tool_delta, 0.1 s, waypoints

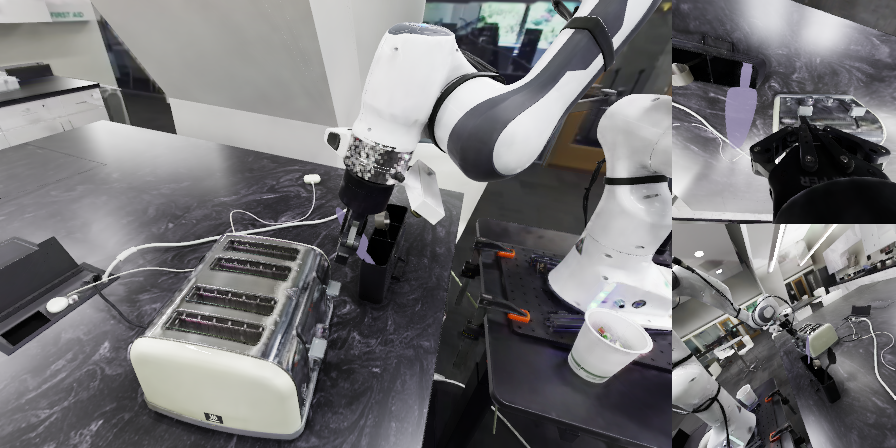R 24 357 423, -20 98 3, -17 -1 -99, 0. Camera 550, 2 56 83, 100 -4 0

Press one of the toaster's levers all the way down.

R498511513502503503500
